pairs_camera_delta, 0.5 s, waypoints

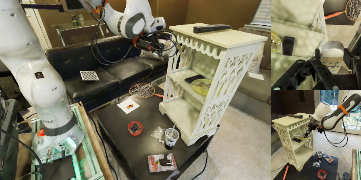R 132 -219 798, 40 47 79, -67 -44 60, 42. Camera 912, -2 -81 -59

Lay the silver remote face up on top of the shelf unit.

position x=-32 y=-130 z=-104 rotation rx=+0.5 ry=+1.6 rz=-0.4 grip=-41
